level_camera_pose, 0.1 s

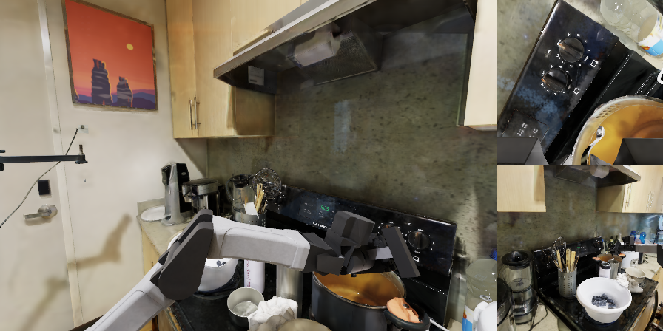R 305 315 513, 78 28 57, 12 82 -56, 22. Camera 517, 0 12 99, 100 0 0
R576579378578528557512582444022

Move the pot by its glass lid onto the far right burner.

R579570372583529547514571431022
